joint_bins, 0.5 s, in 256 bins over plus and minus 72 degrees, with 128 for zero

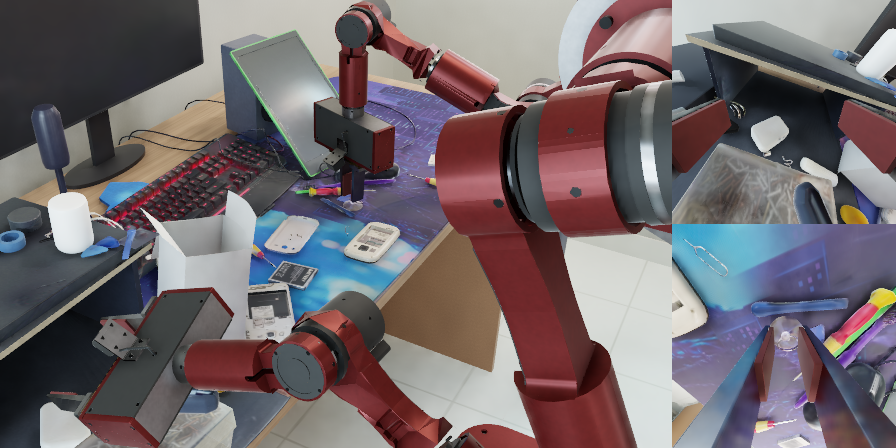R joints 141 -96 -95 -64 0 114 -62, 515 -215 32, 0 0 -100, 94 -35 0, 19. L joints -68 -97 104 -140 20 53 -24, 467 432 147, 93 3 -38, 14 -95 28, 92. Camera -88 859 716, 44 -73 -52, -86 -51 0

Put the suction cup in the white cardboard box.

128 128 128 129 128 126 128 54 128 128 128 128 128 128 128 254
